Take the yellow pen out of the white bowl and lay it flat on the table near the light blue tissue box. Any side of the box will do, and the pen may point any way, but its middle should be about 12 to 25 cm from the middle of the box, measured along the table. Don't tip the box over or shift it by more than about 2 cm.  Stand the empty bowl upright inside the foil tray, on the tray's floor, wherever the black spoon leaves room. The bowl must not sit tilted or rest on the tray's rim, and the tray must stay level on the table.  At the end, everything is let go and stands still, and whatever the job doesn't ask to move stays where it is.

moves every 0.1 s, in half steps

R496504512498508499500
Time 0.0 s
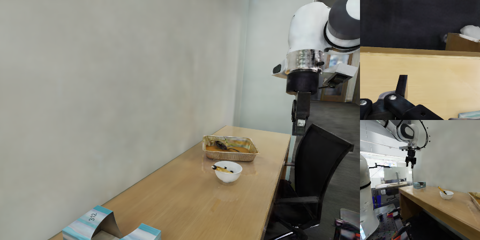C513 R577547385491596473459472413087e694471356

R493510522497514498500
R484518549492528494500
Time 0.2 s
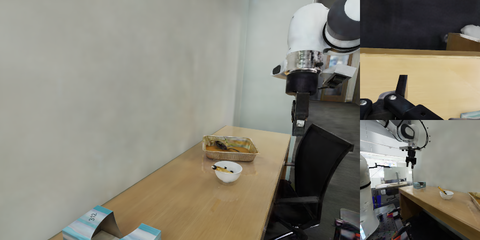C513 R577548386491596473456472415087e693471356

R475526570489540491500
R464534591486554489500
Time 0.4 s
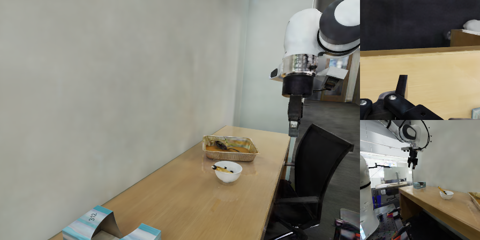C513 R577550391491596472448471420087e690470357

R457538603483562486500
R450542608481568485500
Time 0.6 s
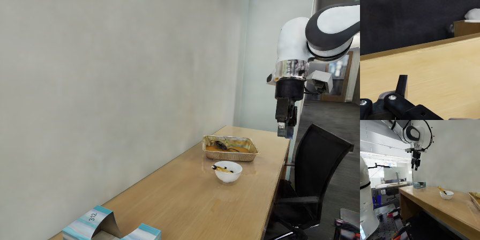C513 R575553399489595470435470430087e685469360

R448542612482570484500
R446544613481570482500
